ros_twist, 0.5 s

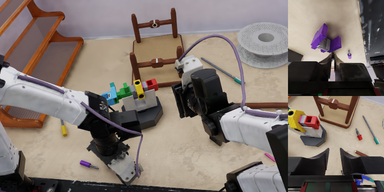R 276 -150 97, 78 45 -44, 49 -87 -1, 39. L 138 94 15, 11 14 -98, -81 59 0, 9. Camera -250 -196 701, 65 21 -73, 14 -98 -16

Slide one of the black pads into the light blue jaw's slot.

right_twist: {linear: {x: 0.000, y: 0.000, z: 0.000}, angular: {x: 0.00, y: 0.00, z: 0.00}}
right_gripper: {position: 0.039}
left_twist: {linear: {x: 0.001, y: 0.000, z: 0.030}, angular: {x: 0.02, y: 0.01, z: 0.00}}
left_gripper: {position: 0.000}
